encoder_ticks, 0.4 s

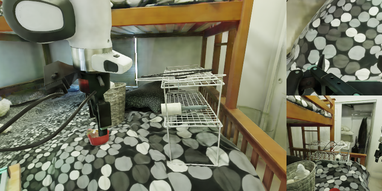R joints -6 -31 -16 -154 2 123 -15, 346 -101 295, 2 17 -99, 10 98 17, 89. Camera 217 -492 503, 57 77 -29, 80 -60 -2
1981,1700,1868,296,2073,3450,1874,89

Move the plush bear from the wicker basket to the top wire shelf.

2025,1723,1892,318,2096,3466,1876,89
